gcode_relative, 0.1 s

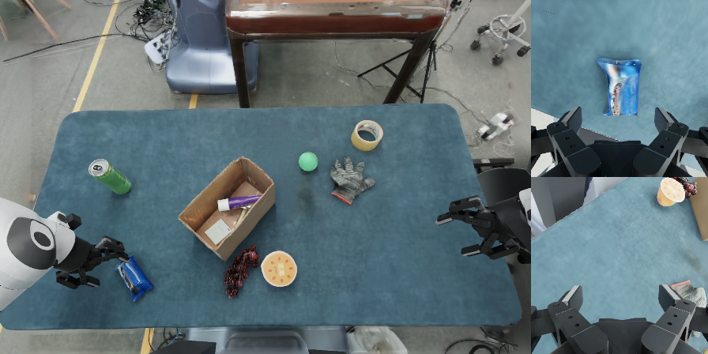R 391 -442 182, -15 53 -83, 66 68 32, 85. L 275 384 92, -18 -31 -93, 67 -73 12, 82. Camera 225 -29 847, 40 4 -91, 6 -100 -2

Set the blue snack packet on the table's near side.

T1 G91 G1 X0.0 Y0.0 Z0.0 A0.0 B0.0 C0.0 S85.0
T2 G91 G1 X-2.3 Y-3.2 Z-10.0 A0.0 B0.0 C0.1 S82.4
